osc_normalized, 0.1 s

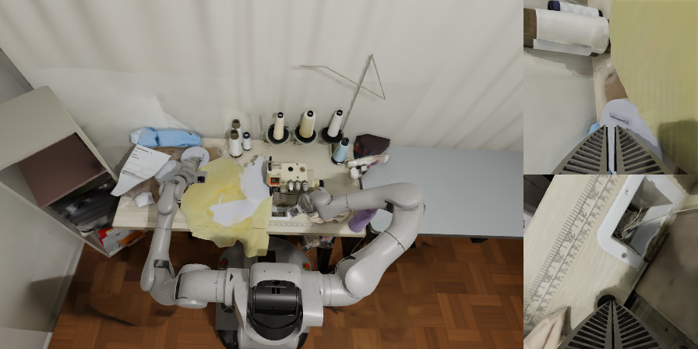R 457 -166 20, 34 0 -94, 82 50 29, 0. L 674 363 86, 83 -12 -54, -53 9 -84, 8. Camera -161 46 1324, 52 0 -85, 3 -100 2

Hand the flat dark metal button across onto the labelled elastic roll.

[0.000, 0.000, 0.000, 0.000, 0.000, 0.000, 1.00, -0.022, 0.001, 0.043, 0.000, 0.000, 0.000, 0.85]
